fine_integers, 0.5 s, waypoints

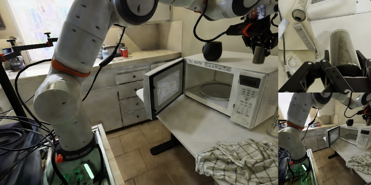R 829 -97 383, 43 -7 -90, 13 99 -1, 45. Camera 63 -472 544, 34 84 -42, 90 -42 -9
82909,-9727,38301,1701,26834,-535,4472

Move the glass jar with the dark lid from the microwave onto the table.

82002,-9648,38607,1751,26998,-426,499
